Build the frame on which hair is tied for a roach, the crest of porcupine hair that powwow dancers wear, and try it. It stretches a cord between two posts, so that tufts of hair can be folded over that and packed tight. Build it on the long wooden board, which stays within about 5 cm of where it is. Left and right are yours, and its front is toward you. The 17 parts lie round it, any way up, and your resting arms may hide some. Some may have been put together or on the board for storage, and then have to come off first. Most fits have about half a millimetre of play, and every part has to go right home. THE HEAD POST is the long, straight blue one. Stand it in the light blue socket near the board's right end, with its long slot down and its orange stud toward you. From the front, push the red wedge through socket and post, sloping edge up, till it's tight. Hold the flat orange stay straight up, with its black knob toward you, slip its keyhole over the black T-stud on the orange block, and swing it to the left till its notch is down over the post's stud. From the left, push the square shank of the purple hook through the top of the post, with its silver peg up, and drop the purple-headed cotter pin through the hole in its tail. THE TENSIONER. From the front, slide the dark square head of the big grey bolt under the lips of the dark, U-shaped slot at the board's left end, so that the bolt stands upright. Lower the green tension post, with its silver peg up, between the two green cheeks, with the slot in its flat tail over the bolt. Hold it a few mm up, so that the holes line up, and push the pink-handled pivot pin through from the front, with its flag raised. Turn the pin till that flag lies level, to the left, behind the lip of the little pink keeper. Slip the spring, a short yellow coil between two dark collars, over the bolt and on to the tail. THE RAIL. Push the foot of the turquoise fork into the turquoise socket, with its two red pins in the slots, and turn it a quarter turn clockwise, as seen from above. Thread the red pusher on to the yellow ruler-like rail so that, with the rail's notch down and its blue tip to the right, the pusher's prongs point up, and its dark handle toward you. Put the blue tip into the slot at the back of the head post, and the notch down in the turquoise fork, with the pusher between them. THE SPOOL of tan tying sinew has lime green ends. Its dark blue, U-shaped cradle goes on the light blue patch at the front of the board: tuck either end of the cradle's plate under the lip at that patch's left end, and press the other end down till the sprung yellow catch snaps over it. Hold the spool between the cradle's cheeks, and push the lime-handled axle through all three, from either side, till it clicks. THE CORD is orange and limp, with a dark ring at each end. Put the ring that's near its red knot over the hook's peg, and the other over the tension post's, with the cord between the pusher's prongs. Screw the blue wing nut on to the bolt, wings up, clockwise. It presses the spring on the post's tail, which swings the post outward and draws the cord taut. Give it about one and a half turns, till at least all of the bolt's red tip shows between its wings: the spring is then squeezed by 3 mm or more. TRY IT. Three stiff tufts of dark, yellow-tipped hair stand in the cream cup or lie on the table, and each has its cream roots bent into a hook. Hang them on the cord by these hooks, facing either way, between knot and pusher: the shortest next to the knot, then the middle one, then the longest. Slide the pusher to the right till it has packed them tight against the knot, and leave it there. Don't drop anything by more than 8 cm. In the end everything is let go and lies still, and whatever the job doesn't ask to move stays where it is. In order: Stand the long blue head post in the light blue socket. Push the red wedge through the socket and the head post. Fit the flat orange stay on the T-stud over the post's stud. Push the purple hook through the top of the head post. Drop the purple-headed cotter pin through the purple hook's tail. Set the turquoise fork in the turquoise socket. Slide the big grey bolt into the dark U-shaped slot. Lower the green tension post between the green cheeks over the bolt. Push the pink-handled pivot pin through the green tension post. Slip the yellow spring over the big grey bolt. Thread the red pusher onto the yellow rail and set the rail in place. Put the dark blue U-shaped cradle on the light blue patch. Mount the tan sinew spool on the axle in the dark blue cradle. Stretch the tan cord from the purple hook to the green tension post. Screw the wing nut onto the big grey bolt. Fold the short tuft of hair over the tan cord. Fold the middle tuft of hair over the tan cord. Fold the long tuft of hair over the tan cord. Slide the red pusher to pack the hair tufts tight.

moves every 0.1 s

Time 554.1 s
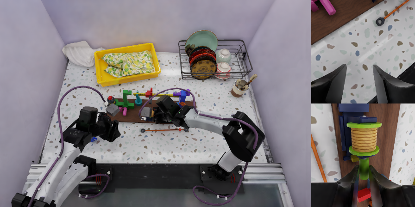C562 R512730358460580544505453588015 L456719332552572546578481440047

R491500500 L500491494499532505500
R491500500 L501491493499531505500
R491500500 L502492492498530505500
R491500500 L502494490498530505500
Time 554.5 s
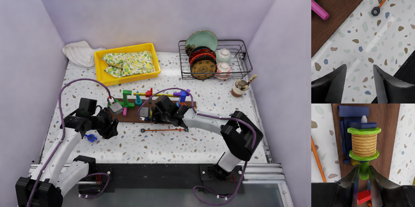C562 R510729358460580544505453588015 L454718333555577532564486424047

R491500500 L503494490497529505500
R491500500 L502494492498529505500
R492500500 L502496492498529505500
R492500500 L502500494500530505500
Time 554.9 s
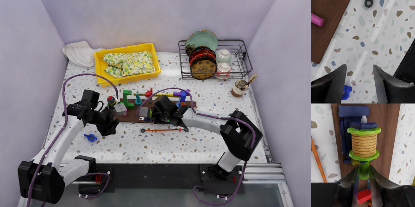C562 R510729358461581544505454588015 L453716335554583516542491410047

R491500500 L501502496501530505500
R491500500 L499506501503529505500
R491500500 L498508505504527504500
R491500500 L497507504504521503500
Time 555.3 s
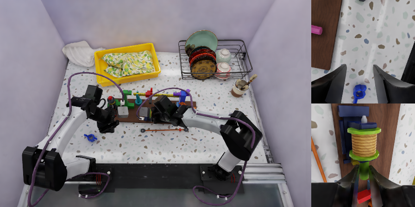C562 R510729358461581544505454588015 L453718338552585506518496402047

R492500500 L496508503502515502500
R492500500 L496507501501511501500
R491500500 L495507501500507500500
R491500500 L495508501499505500500
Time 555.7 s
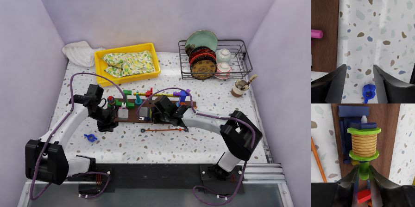C562 R510729358461581545505454588015 L451720340551586503508499400047

R492500500 L495507501499504500500
R492500500 L496508501499504500500
R492500500 L496508501498503500500
R492500500 L497507500498503500500
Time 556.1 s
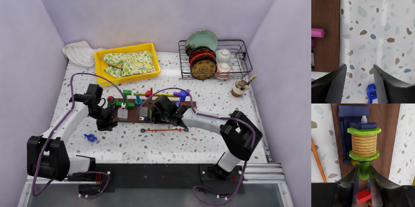C562 R510729358461581545505453588015 L450722341550587502505500400047

R491500500 L498505498
R492500500 L499503497
R492500500 L499501496
R491500500 L500501496
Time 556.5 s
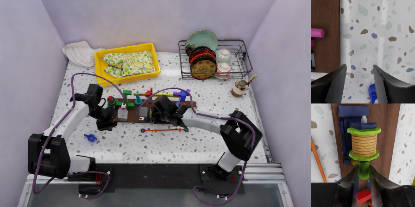C562 R510729358461581545505454588015 L450723342549587502503500400047

R491500500 L500501495
R491500500 L500501495
R491500500 L500501495
R492500500 L500500496
R491500500 L501500496
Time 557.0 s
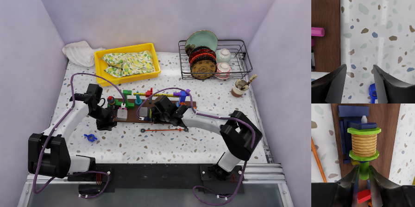C562 R510729358461581545505454588015 L449723342549587502503500400047

R491500500 L502500496
R491500500 L502499497
R492500500 L502499498
R492500500 L503499498
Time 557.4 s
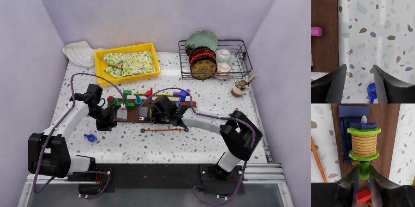C562 R510729358461581545505453588015 L449723341549587500503499400047

R491500500 L502499499
R491500500 L502499500
R491500500
R492500500
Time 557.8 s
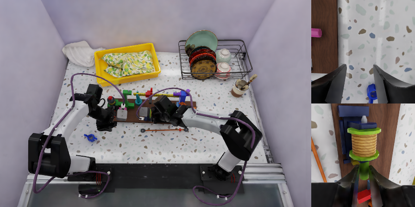C562 R510729358461581545505453588015 L450723341550587500503498400047

R491500500
R491500500
R495500500500499501490
R499500499
R499500500500499501514
R499500499500499501514
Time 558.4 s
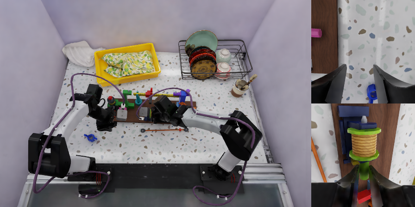C562 R509729358460580544505453588021 L450723341550587500503498400047

R499500499500499501513
R509502499500501497500
R509502500500501497500
R509502500500501497500
R509502500500501497500
R515498495499502496500
R521494491498502495500
R525489482497501495500
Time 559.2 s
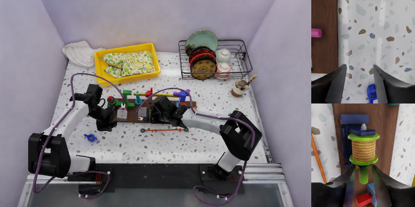C562 R508728358457579544505453588028 L450723341550587500503498400047

R529484474496500494500
R533486470492499493500
R536492470488498491500
R543499470482498492500 L514502504502497497500
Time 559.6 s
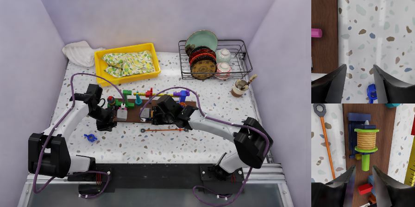C562 R509721352453579539502457590028 L450723341550587500503498400047

R548500470479497493500 L529503508504495495500
R543498477483499494500 L528504508504495495500
R545495474483497497500 L534506506503495493495
R547496468481494499500 L535509503502493492495
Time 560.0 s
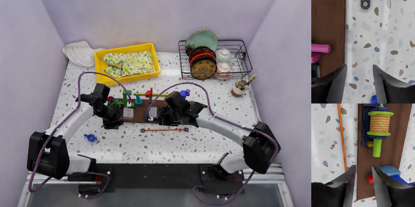C562 R517719347450583526500470595028 L459723344554584505504503400044

R542498471483495498500 L528509501501494494500
R549506470483493500500 L533510499501496493500
R551515465482490502500 L534511500501496492500
R556527468482489505500 L536516498500498493500
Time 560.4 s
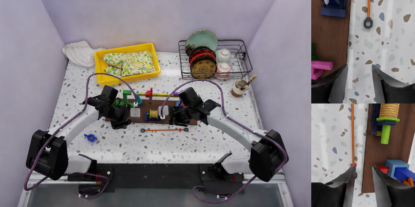C562 R527718343443581514497481598028 L469724344558581507506505400042

R556530475484491506500 L536519495499500494500
R540526477487491506500 L526518497498499495500
R530524479488493504500 L517518497498499497500
R523524480489496502500 L510517496498499498500
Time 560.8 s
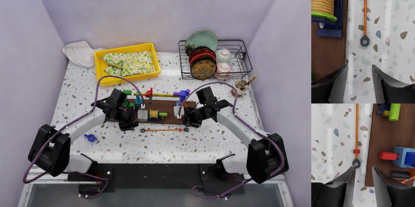C562 R538723343436576508495486599028 L477727343562578506504504400042

R522525481488499500500 L508517495
R523524482488501499500 L506517493497500499500
R520520485489502498500 L504516493497500499500
R518518485490502498500 L502515494
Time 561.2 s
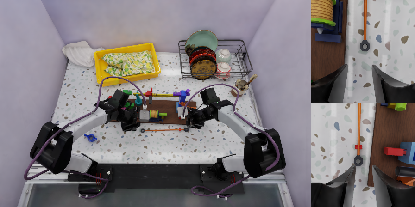C562 R541728343435576505496490599028 L479729343563578505504504400042

R516517484490502498500 L502515493
R516516483490502498500 L502515492497500500500
R517516484489502498500 L502515492497500500500
R516516483489502498500 L501514492497500501500
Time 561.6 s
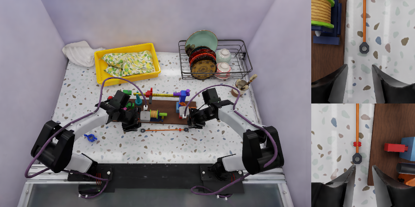C562 R543730344434575505497491600028 L480730343563577505503503400042

R514514482490502498500 L500513492497500501500
R512511481491501498500 L499512492
R510509480491501498500 L498512493
R510508481491501498500 L498511494
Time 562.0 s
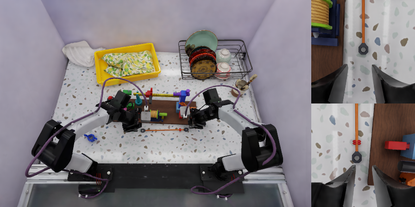C562 R544731344434575505498492600028 L481730343563578504503503400042

R510508480491501498500 L498511494
R511508480491501498500 L498510494
R510508481491501497500 L499506496
R507505483492500498500 L500502499
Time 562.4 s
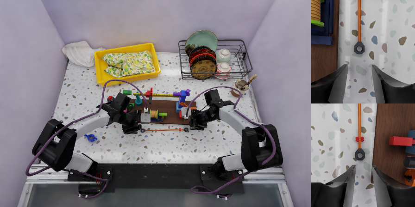C562 R545732343434575504499494600028 L480733341562578502503500400042

R504503486494499498500
R503502490495500499500
R502501494497500499500
R501501497
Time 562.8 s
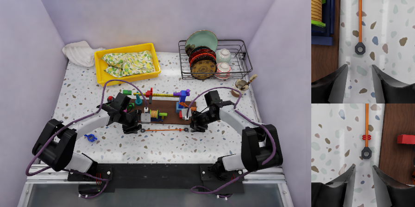C562 R546733340435576500498499600028 L480733341562578503503501400042

hold
hold
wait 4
R496507506502501499500 L505504502500500499500
R492513511503501498500 L510508505501499499500
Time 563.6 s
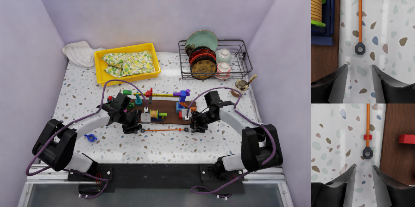C562 R546734339435576500498499600028 L481734341563578503503501400042

R492513512503501498500 L511508505
R490514511503501498500 L511509505
R490512509503501498500 L510507505
R492510507502502498500 L508506506
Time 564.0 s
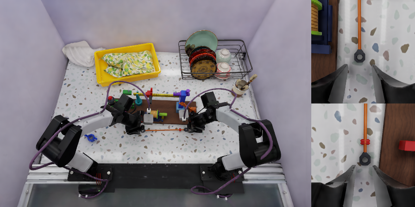C562 R544737341436576500498498600028 L483736341563577502503500400042

R493510504501501498500 L506507505502499501500
R495509503 L505506506
R495509501500501498500 L504506506
R495508501 L504505506502499501500
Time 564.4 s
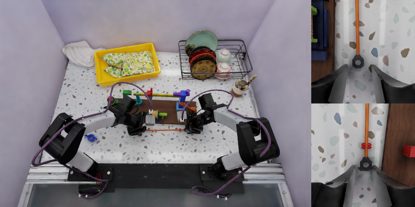C562 R542740340436577499498499600028 L486738341564577500502499400042

R496505503 L503506506502499501500
R498504503 L502507504
R499504502 L502507503502499502500
R499504502 L501505503
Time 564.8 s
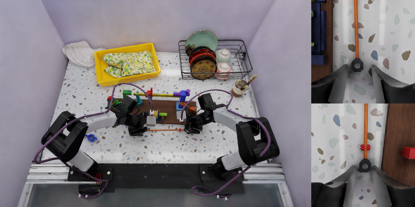C562 R542740340436577500498499600028 L487740340563577500501498400042

R499504502 L500503505502498502500
R500504501 L498502506502498502500
R500504501 L498502506502498502500
R500504501 L498502506502498502500
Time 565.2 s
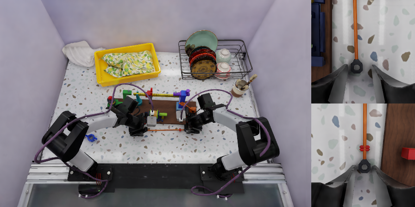C562 R541740341436577500499499600028 L487740340564577499501498400042

R501504501 L498502506502498502500
R501504501 L498502505502498502500
R501504500 L498502504502499502500
R501504500 L498502503
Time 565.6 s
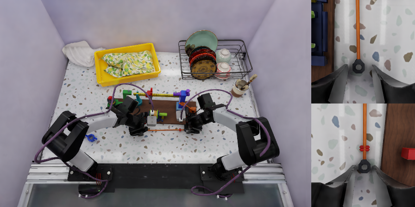C562 R541740341436577500499499600028 L487740341563578501502500400042

R501504501 L498502502
R501504501 L498502502
R501504501 L499501501
R501504501 L499501501
R501504501 L499501501
R501504501 L499501501
R501504501 L499501501
R501504501 L499501501
R501504501 L499501501
R501504501 L499501501
R501504501 L499501501
R501504501500499498479 L499501501500500501466
R501504501500499498479 L499501501500500501466
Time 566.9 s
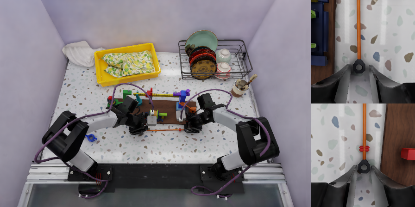C562 R541740341436577500499499600022 L487740341563578501503500400027

R501504500500499498484 L499501501500500501475
R501504500500499498488 L498502500500500501488
R501504500500499498488 L498502500500500501488
R501504500500499498488 L498502500500500501488
R502504500 L498502500
R502504500 L498502500
R502504500 L498502500
R501504500 L498502500
R501504500 L498502500
R502504500 L498502500
R502504500 L498502500
R501504500 L498502500
R501504500 L498502500
R502504500 L498502500
R502504500 L498502500
R501504500 L498502500
R502504500 L498502500
R500485500500500499490 L498483502501500501490
R499466501 L498465503502500500490
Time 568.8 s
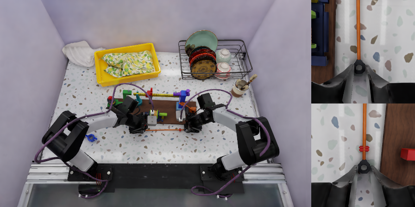C562 R541740341436577500499499600020 L487740341562578501503500400020

R498448502501501500490 L498447505503501500490
R499433505 L499431506505502498490
R500429503 L500422507506503496490
R499430501 L498422506505503495490
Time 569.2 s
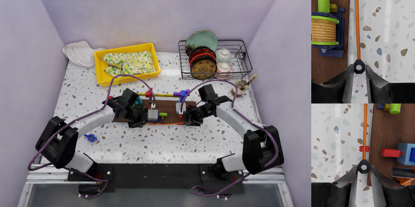C562 R539725344436576503499495600020 L487727344560579505503504400020

R498434500497502500490 L494426506503503496490
R496435500497502500490 L492428507503504497490
R494438503497503500490 L490429510503505496490
R492440507497503500490 L488430512504505496490
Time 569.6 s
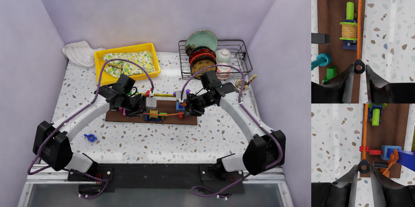C562 R537704349435576506500492600020 L485706352561579510503510401020

R489446514496503499490 L485437517503506496490
R488451518496503499490 L485444520502507496490
R487460522496503499490 L485455522501508496490
R487467523497503500490 L485462521501508495490
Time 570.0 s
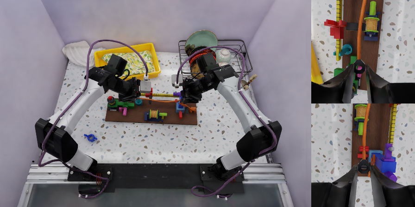C562 R532690358435575507501492600020 L479692363560579514502516401020

R490475518497503500490 L489469514501508494490
R489481520498503500490 L489473516502508493490
R489484521498503499490 L490476518502508493490
R489485523 L490477520503507493490
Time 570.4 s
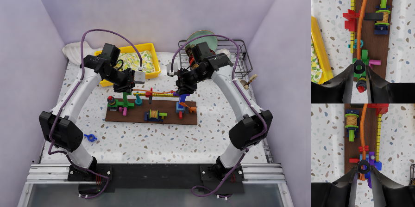C562 R527686367435575507502493600020 L474688372560579514500517402020

R493489515 L495480512503506493490
R498497508498502500490 L499488504501506493490
R501502503498502500490 L502492500499506492490
R500503504 L502494502499505492490
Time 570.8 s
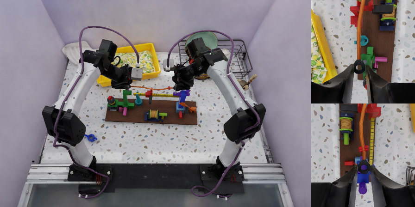C562 R524686371435576506503494600020 L472690376560579511497516401020

R500505504497502500490 L503494502495504492490
R501506503495502500490 L504492499492503493490
R502506501495502501490 L505490497492502493490
R502504500496502501490 L506491493493502492490
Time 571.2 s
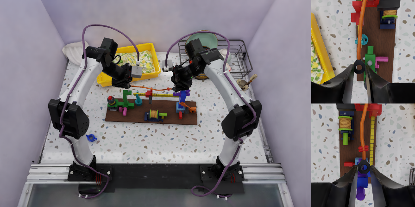C562 R524691373436577503503498600020 L471693379559580505496509401020

R503501499498502502490 L506491489494502492490
R503501498498502502490 L507490490496502491490
R503501499498502502490 L507489492497502491490
R502497500499502503490 L507489493497502491490
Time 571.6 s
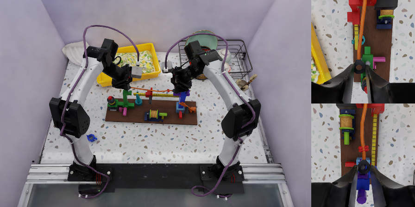C562 R524693372437577502503500600020 L471694378560580503496506400020

R502494500500502503490 L507489493498502492490
R502494500500501503490 L507489493498502492490
R502493501500501503490 L507487493498502492490
R502492501501501503490 L507486492498502492490
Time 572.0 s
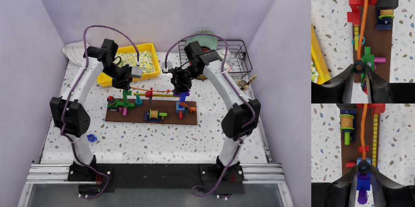C562 R524694372437577501504501600020 L471695379560580502496506400020

R501492501501501503490 L507486493499501492490
R501492500 L507487494499501493490
R500492500 L507489495500501494490
R500493500 L506490496500501496490
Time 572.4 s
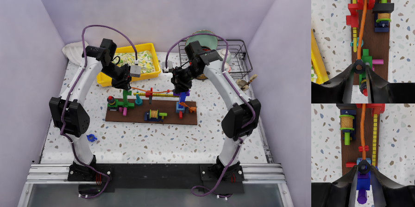C562 R524693372436577501504502600020 L472694378564577500496504400020

R500494500 L505492497501501497490
R500494499 L503493498
R500495499 L501496500
R500495499 L500497501
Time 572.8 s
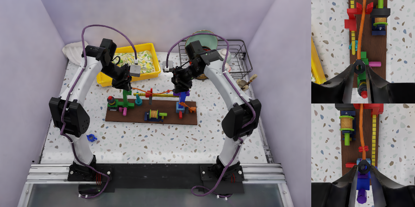C562 R524693372435576502504501600020 L473693376566576499495502400020

R500496499 L499497501
R500498499 L499497501
L498498502
L498501502
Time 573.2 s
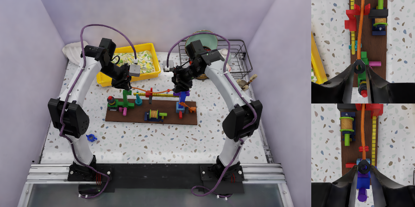C562 R524692372434575503504500600020 L473691376566575500495504400020

L498502503
L499503502
L499503501
L499503501
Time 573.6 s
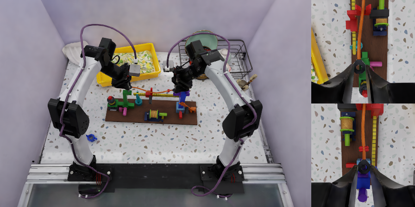C562 R524692372434575502504501600020 L473691377566575500495505400020

L498503501
L498503500
L498503500
R500501501500500501490 L498504497498500501490
R499502502501501502490 L498504495
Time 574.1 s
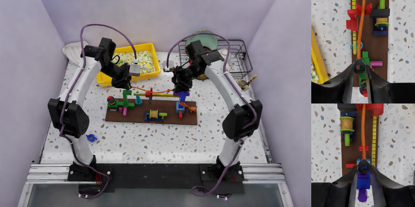C562 R524692372434576502505501600020 L473691377566575501496505400020

R500504502 L498504494
R500503501 L499505493
R500501502 L499505493497500501490
R500502502502501503490 L499505494
